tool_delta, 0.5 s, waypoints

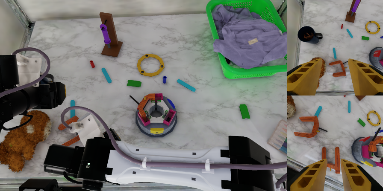R -137 586 154, -13 84 53, 83 -20 51, 29. L -291 501 277, 1 79 62, 100 0 -2, 58. Camera 696, -4 89 45, 100 5 0

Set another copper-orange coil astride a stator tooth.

R484506518494496496500 L506500500499503500501
